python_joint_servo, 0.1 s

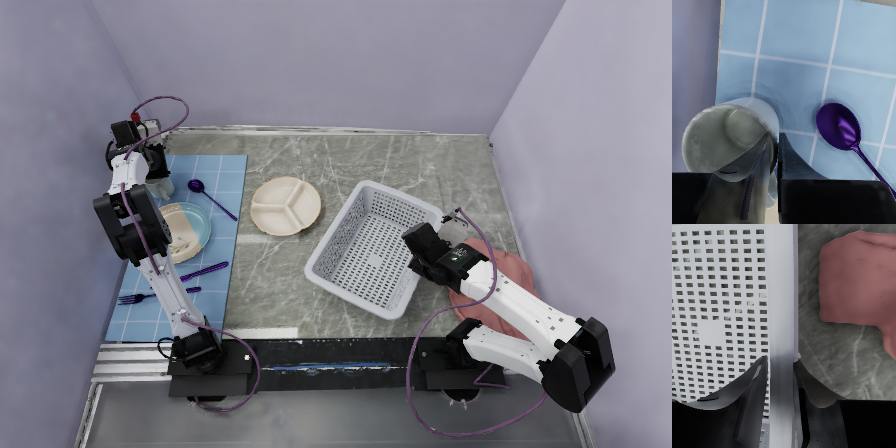R joints 36 58 40 -46 30 61, 210 -222 114, 60 -18 -78, -47 -87 -16, 20. L joints 23 129 108 -29 11 12, 527 507 86, 64 7 -76, 12 -99 1, 6. Camera -175 24 970, 50 -3 -86, -2 -100 2
right.servo_j([0.633, 1.015, 0.696, -0.808, 0.520, 1.067])
right.gripper.move(0.020)
left.servo_j([0.404, 2.259, 1.879, -0.506, 0.189, 0.214])
left.gripper.move(0.006)

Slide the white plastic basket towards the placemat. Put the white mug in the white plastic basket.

right.servo_j([0.630, 1.024, 0.698, -0.815, 0.517, 1.068])
right.gripper.move(0.000)
left.gripper.move(0.000)
